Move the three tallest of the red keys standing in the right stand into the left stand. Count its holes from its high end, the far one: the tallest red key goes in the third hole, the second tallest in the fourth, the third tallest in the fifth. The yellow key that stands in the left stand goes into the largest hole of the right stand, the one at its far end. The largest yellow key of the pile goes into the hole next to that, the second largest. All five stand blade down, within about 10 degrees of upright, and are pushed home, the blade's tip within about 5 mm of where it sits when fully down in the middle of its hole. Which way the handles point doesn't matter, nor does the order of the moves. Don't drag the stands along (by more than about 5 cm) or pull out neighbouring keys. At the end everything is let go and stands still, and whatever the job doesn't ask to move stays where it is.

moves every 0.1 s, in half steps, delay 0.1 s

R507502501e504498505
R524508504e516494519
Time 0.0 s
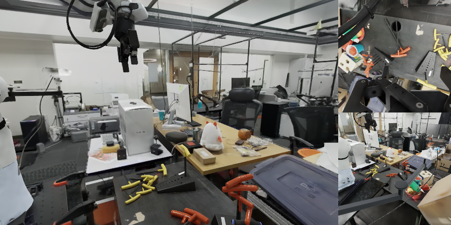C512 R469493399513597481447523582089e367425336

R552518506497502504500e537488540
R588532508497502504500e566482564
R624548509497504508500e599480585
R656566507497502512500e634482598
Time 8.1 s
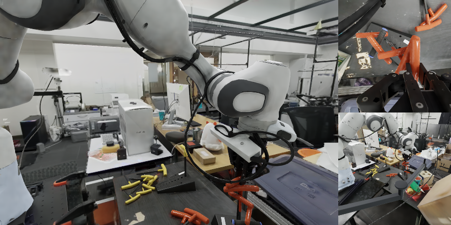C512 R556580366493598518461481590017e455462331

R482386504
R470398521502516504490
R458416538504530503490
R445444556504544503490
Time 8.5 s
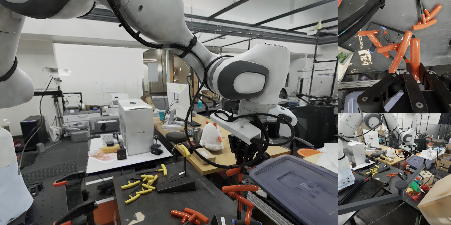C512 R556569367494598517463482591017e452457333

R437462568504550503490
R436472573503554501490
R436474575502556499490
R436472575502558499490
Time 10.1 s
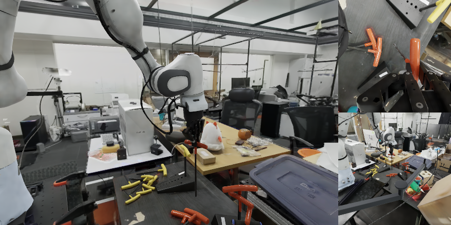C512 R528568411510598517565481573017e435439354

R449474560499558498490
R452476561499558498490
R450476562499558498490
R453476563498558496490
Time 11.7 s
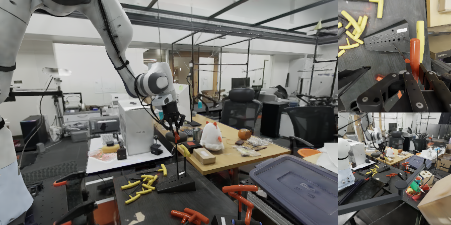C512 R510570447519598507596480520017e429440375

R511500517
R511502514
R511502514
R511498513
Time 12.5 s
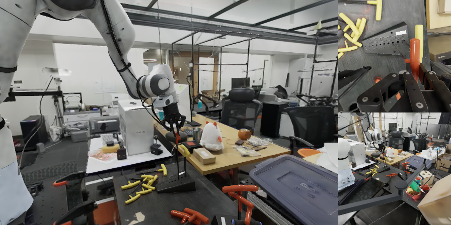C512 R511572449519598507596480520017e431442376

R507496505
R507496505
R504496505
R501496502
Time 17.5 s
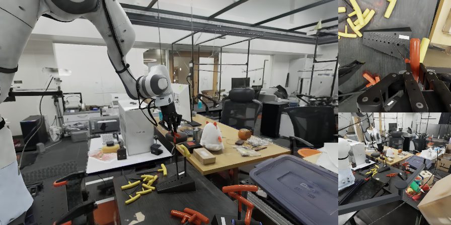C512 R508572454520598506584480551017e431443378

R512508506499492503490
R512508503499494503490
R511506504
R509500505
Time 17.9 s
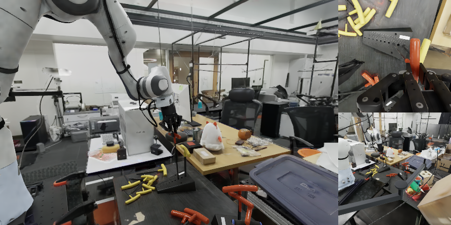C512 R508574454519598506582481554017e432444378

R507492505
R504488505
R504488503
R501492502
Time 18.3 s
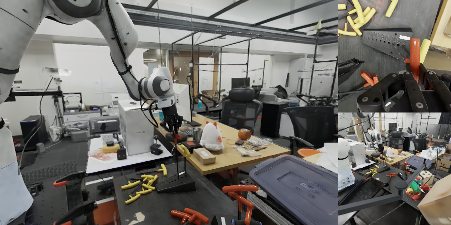C512 R509574455518598505582482554017e433445378

R500494500
R499496498
R497496499
R497496499
R497496499
R497496499
R497496499
R497498499
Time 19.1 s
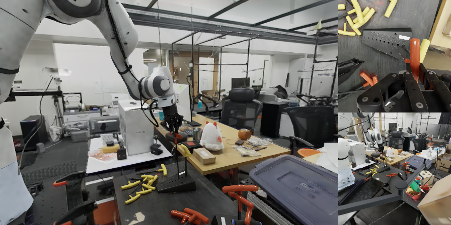C512 R510573455518598505582482554017e433445378

hold
R496500497
R496500497
R496500497
R496502497
R496502497
R496504497
R497502499
R497502499
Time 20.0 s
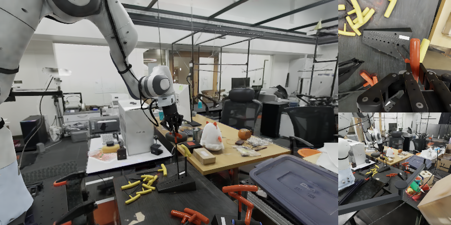C512 R510573455518598506582481554017e433444378

R503506496501506502490
R510508493503512505490
R519512489506524508490
R526518485508532512490
R531522487508536512490
R535526490508536512490
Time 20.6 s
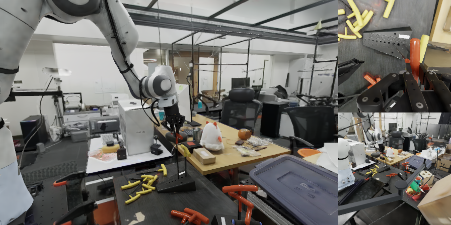C512 R511573453516599507587483545017e434445377

R530532497504526509490
R523536502503518505490
R517538507500512504490
R514532511501508502490
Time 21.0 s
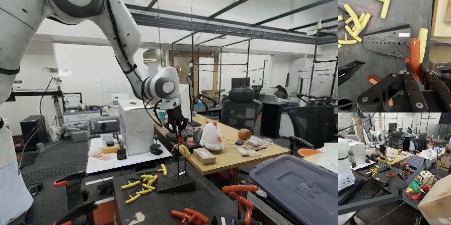C512 R513576450513599508592485535017e435446376

R514530511501506502490
R514530511
R511532510
R511530510
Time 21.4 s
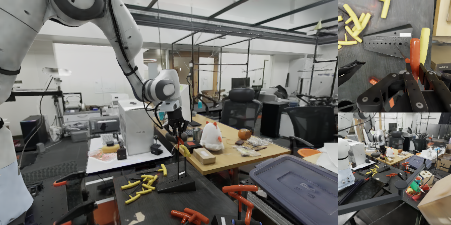C512 R513578450512599508593486535017e436447377

R512524512
R514520511
R514516511
R514514511
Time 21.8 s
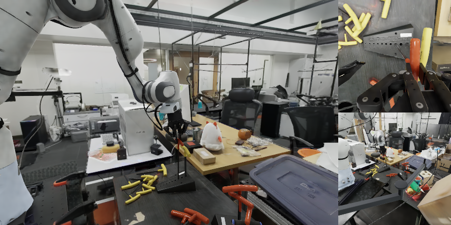C512 R513580450512599508593486535017e437448377

R514514511
R514512511
R511512510
R508512507
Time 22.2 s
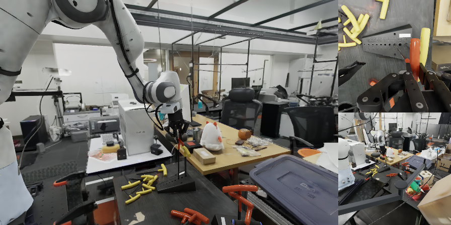C512 R514580451512599509593486533017e438448378

R504512505
R502512504
R502512504
R502512504
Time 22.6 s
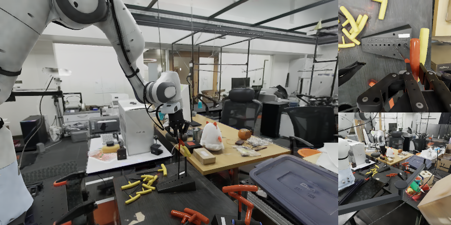C512 R514580451512599509594485532017e438449378

R502512504
R501510502
R501512502
R501512502
R501510502498500501514
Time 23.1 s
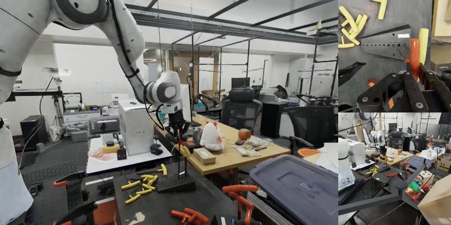C512 R515580451513599509594485532017e438449378

R501510502498500501508
R500512500498500501508
R500508500
hold
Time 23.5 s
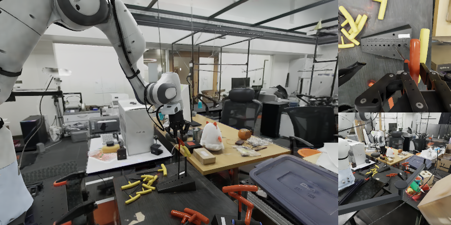C512 R515582451512599508594486532025e439450378

R500494500
R497492499
R497492499
R495494498
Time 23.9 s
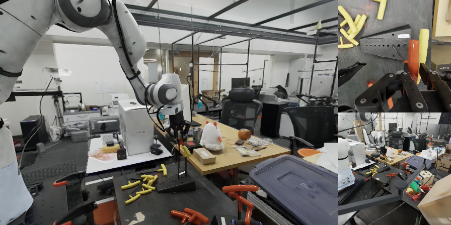C512 R515582452512599508594486532025e439450378

R496494495
R493478495
R491460491
R489430486
R486404480
R493406454500490500500
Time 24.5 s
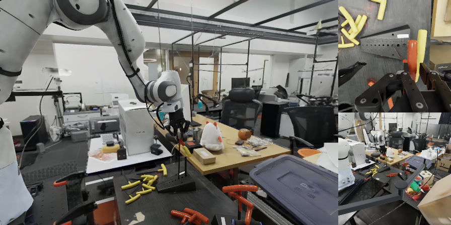C512 R515578452513599508593485533025e438448377

R501420428501480502500
R499450429502478504500
R507480419502472504500
R513498416502468504500
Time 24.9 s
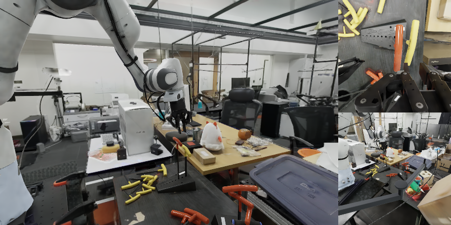C512 R518566446514599508591484538025e434442371

R516506414504464503500
R522506412504462500500
R526504412504460500500
R528500415506460499500
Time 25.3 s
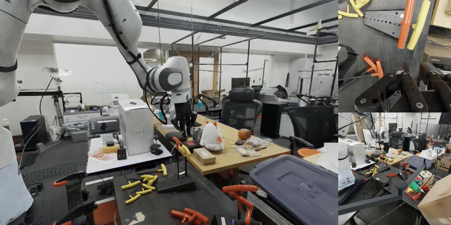C512 R523567433511599509584486552025e435441365

R529500417506460499500
R529500417507460497500
R528500420507460497500
R530502419507460497500
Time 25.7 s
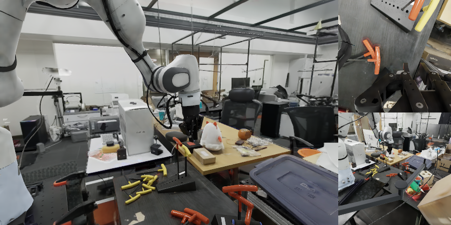C512 R529567420509599511574486566025e437441359

R532502418507460497500
R531504421507460497500
R532508420506460499500
R533512422506458499500
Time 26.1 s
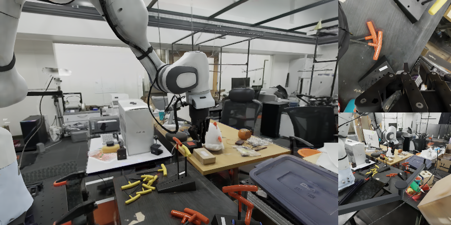C512 R534567406509599513560484578025e438441352

R534512424507460501500
R539510425507460501505
R544510425507460501505
R544510430507460501500
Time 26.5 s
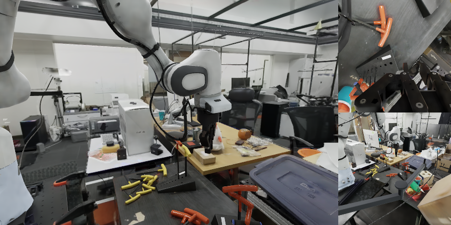C512 R539567393507599514545484588028e440442346

R546510429507460501500
R547510426507458501500
R546510429509460500500
R544510434508462498500
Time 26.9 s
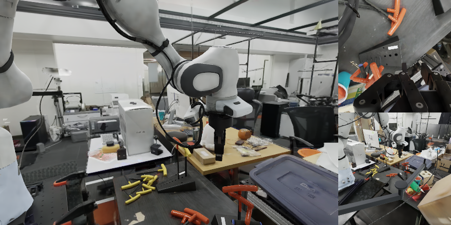C512 R545568381504599515528484595030e442445340

R540510445508466498500
R535510457506472499500
R530510466506476499500
R525508473504478500500
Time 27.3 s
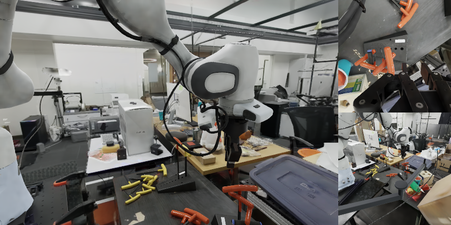C512 R550568371503598517515482597030e445448335

R520508477504480500500
R519508480504482500500
R518508482504484500500
R516508483504486500500
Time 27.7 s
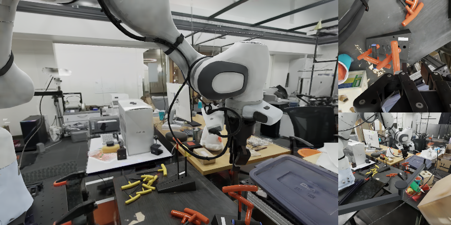C512 R552569367501598518509482598030e446450333

R515508481504486498500
R514508482504486498500
R512508488504488498500
R508508494504490500500
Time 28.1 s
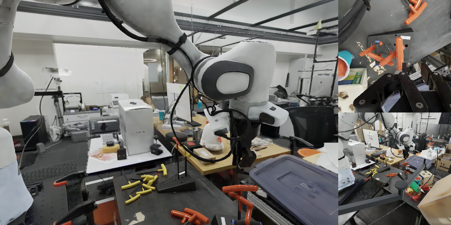C512 R553569365501598518505482598030e447451332

R507506497504492500500
R506506499504492500500
R505506497504494500500
R504506498504494500500
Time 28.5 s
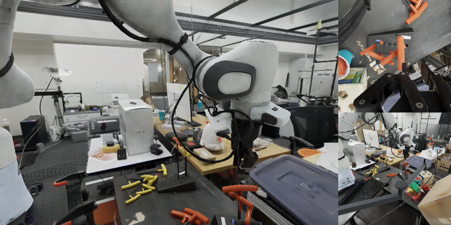C512 R554569365501598518504482598030e447452331

R504506498502494499500
R504506498
R503502501
hold
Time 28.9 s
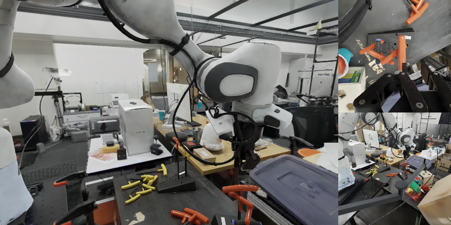C512 R554570364500598519501481598030e448453331

hold
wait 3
R498514496
R497528495
R497546490
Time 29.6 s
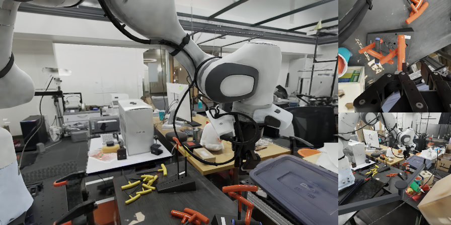C512 R554570365500598520501480598030e448453331

R498556487
R503554488
R508548489
R512540492
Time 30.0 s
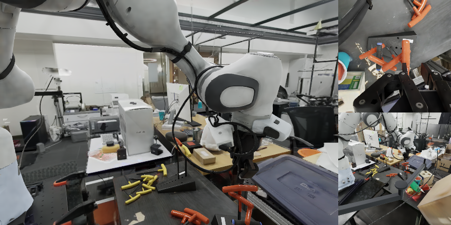C512 R553577364498598520501480598030e450456330

R513532494
R513524496
R513522496
R513522496
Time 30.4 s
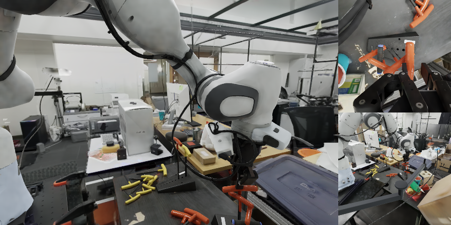C512 R552581363498598520502480598030e451458329

R513524496
R513526496
R514522498
R514516498
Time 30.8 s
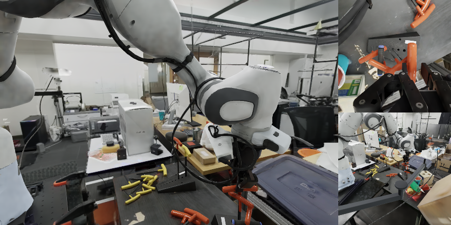C512 R552583363498598521502479598030e452459329

R514512498
R513508498497502495500
R513508498497502495500
R509506500
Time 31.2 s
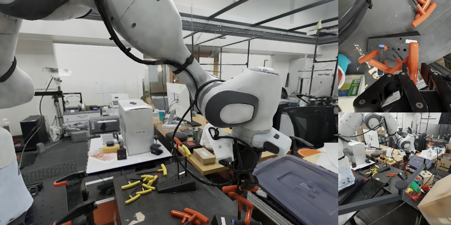C512 R553584363499598520502480598030e453460329

R504506500
R503502501
hold
hold
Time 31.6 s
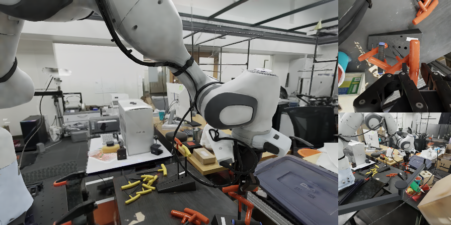C512 R554585363500598520501480598030e453460330

hold
R499498498500502500471
R500498500500502500471
R500498500500502500474
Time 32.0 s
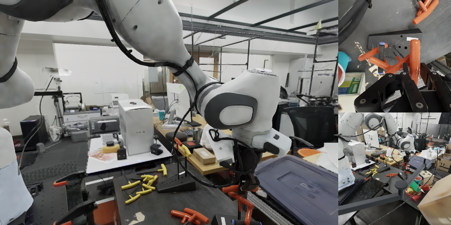C512 R554585363500598520501480598022e453460330

R498498501501502502484
R498498501501502502484
R498498501501500502484
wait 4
R496482500
R491464500
R491442500
R488422499
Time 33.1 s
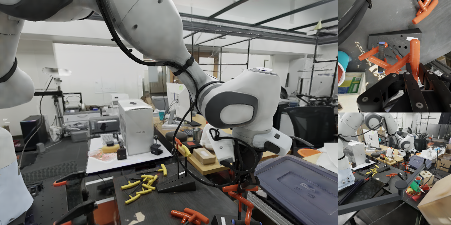C512 R555584363500598519501481598017e453460330

R485408501
R479404503
R462424527503516501490
R442446550503530501490
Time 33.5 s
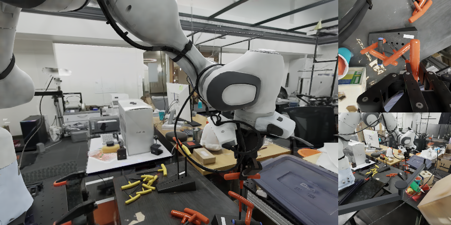C512 R555573363501598520502480598017e449455330

R424472568503538501490
R418488578500542500490
R427494564499538498490
R427494564499540498490
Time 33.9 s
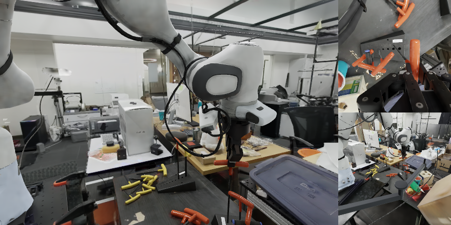C512 R549569373503598521520478596017e445448334

R428494562499542498490
R435492549499538498490
R434492552498540496490
R435492554498542496490
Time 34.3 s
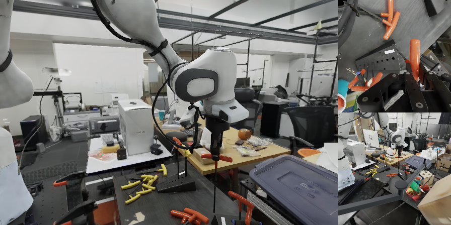C512 R541569385506597521538478590017e441444339

R440492547498538496490
R436492551498540496490
R435490554500542496490
R440490547500538496490
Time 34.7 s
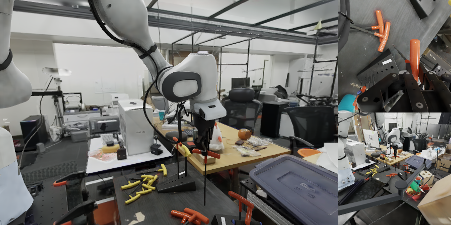C512 R534570394510597520554478581017e438440345

R438490550500540496490
R437490553500542496490
R444490545500538496490
R439490549498538496490
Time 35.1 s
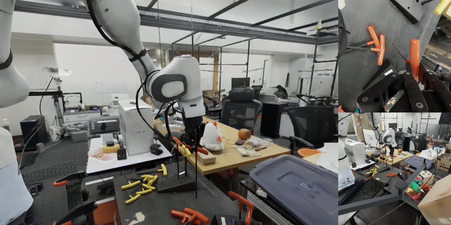C512 R527570405514597519569477568017e434438351

R440490551498540496490
R446492544497536495490
R444492549499538494490
R441492553500540496490
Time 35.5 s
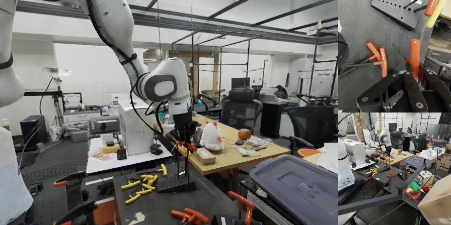C512 R520570415517597515581478554017e430436358

R447492546502536495490
R445490551502538495490
R444490554502540495490
R448490545502536495490
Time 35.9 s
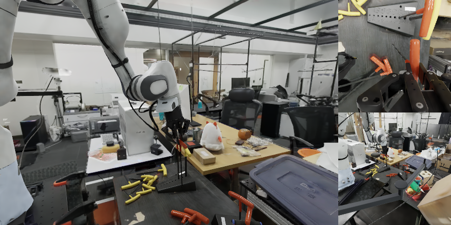C512 R512571424520597512590477537017e427435364

R451494555503532496490
R456498561503528496490
R469498542501520497490
R480502545501512497490
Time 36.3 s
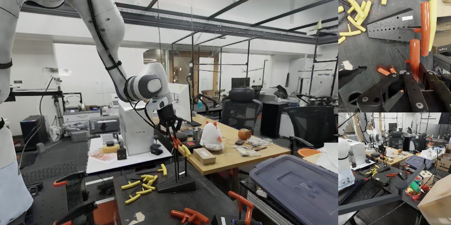C512 R505571434523597509595476522017e424435370

R490508545
R496512542
R499518540
R501520535
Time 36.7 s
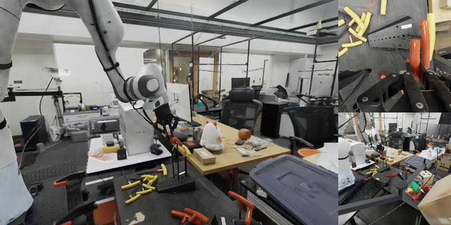C512 R503571441524597510595475518017e423436373

R505520529
R505516524
R506514517
R507514510
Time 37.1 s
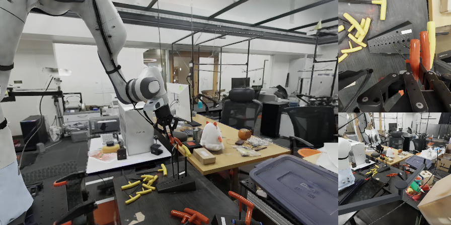C512 R503573446524597510595475517017e425438376

R509516505
R512518501
R512520501
R509516500
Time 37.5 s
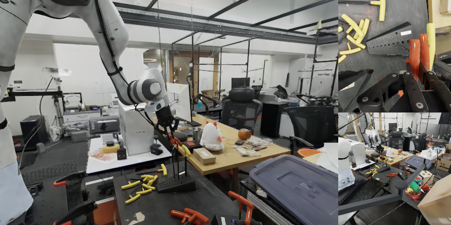C512 R504575447524597510595475517017e426440377

R505510502
R503506501
hold
hold
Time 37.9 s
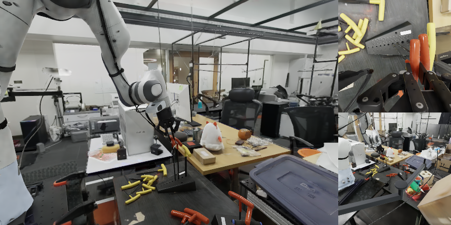C512 R505576447523597509595475517017e427441378

hold
R499506503
R500508504
R500508504
